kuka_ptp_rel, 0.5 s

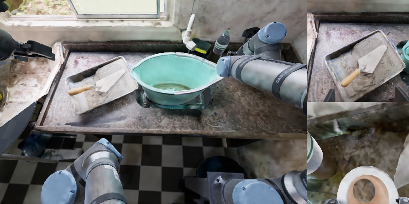R joints -85 -109 -112 -26 82 16, 647 -420 105, 41 -10 -91, -22 -97 1, 63. L joints -43 -54 -111 -86 69 41, 376 373 403, 47 -2 -88, 2 -100 3, 87. Camera 68 -2 743, 43 4 -90, 4 -100 -3

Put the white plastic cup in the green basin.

R: PTP_REL {A1 -0.28, A2 2.58, A3 1.69, A4 -4.24, A5 0.11, A6 -0.26}
R: GRIP(63.6)
